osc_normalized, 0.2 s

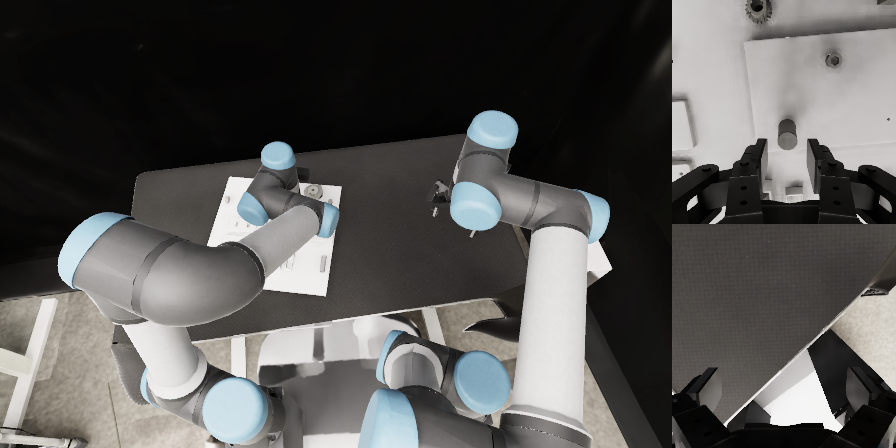R 323 -254 306, -2 0 -100, -68 -73 1, 85. L 508 128 85, 0 0 -100, -31 -95 0, 29. Camera -118 43 1085, 51 -3 -86, -10 -99 -2

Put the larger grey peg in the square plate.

[0.000, 0.000, 0.000, 0.000, 0.000, 0.000, -1.00, 0.004, 0.002, -0.001, -0.005, -0.004, 0.016, 0.33]
